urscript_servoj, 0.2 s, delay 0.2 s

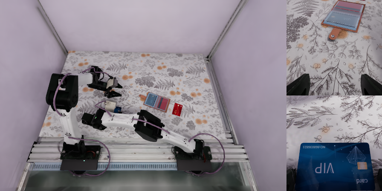R joints 76 152 129 -64 45 87, 242 158 14, 69 -15 -71, -21 -98 1, 92. L joints -6 119 71 -33 63 80, 363 119 68, -1 -89 -45, -100 1 1, 59. Camera -110 4 850, 49 -4 -87, 0 -100 4
servoj([1.3307, 2.6596, 2.2428, -1.1152, 0.7821, 1.5097]) # right
rq_move(3) # right
servoj([-0.1019, 2.0763, 1.2329, -0.5776, 1.0961, 1.3963]) # left
rq_move(95) # left

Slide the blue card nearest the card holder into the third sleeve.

servoj([1.3326, 2.6580, 2.2290, -1.1073, 0.7688, 1.5004]) # right
rq_move(16) # right
rq_move(96) # left
